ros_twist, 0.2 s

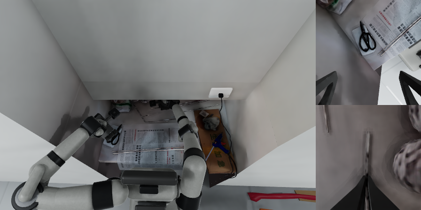R 594 -14 14, 13 34 -93, 96 20 21, 4. L 277 253 344, 31 0 -95, -63 -75 -21, 89. Camera -90 -43 1241, 50 3 -87, 3 -100 -2

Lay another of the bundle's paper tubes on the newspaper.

right_twist: {linear: {x: -0.005, y: 0.015, z: 0.000}, angular: {x: 0.00, y: 0.00, z: 0.00}}
right_gripper: {position: 0.017}
left_twist: {linear: {x: 0.000, y: 0.000, z: 0.000}, angular: {x: 0.00, y: 0.00, z: 0.00}}
left_gripper: {position: 0.089}
